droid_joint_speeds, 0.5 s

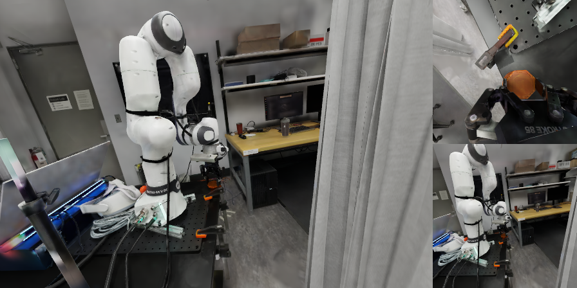R joints 49 6 1 -171 -10 167 -5, 161 203 32, -8 -15 -99, -91 41 1, 63. Camera 295 -533 468, -11 95 -28, 99 7 -13

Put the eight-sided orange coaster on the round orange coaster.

[0.04, 0.05, -0.03, 0.01, -0.01, 0.03, 0.02, 0.68]
